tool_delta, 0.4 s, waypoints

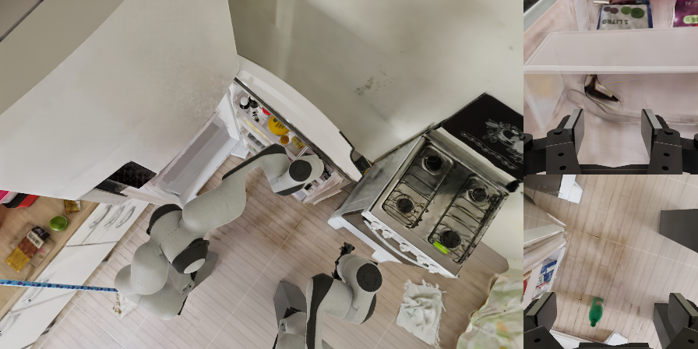R 281 1160 -110, 0 100 3, -36 3 -93, 85. L 240 1227 268, 37 89 25, -70 9 71, 44. Camera 1475, 0 98 18, 100 0 0

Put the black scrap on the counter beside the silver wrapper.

L498486536511490473500
